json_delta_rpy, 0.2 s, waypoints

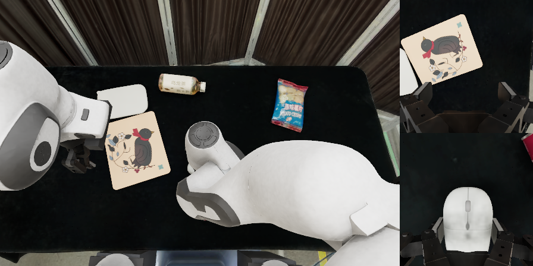R 346 -12 44, -1 0 -100, -95 32 1, 57. L 332 249 312, 2 2 -100, -100 2 -2, 85. Camera 159 -11 857, 37 1 -93, 4 -100 0

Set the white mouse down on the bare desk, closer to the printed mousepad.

{"right": {"position": {"x": 1.5, "y": 3.8, "z": -26.3}, "rotation": {"roll": -0.2, "pitch": -0.4, "yaw": -0.1}, "grip": 0.21}}
